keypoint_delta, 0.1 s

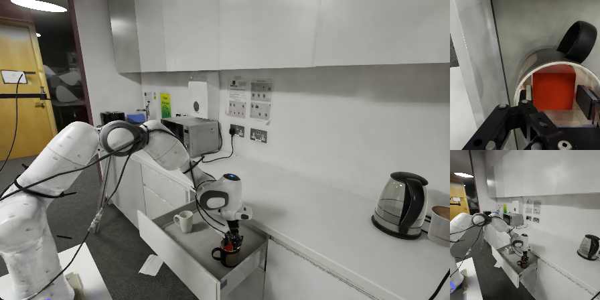R 30 703 796, 0 100 0, -64 0 77, 54. Camera 578, 0 30 95, 100 -1 0

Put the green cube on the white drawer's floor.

R498465500507500491495500509
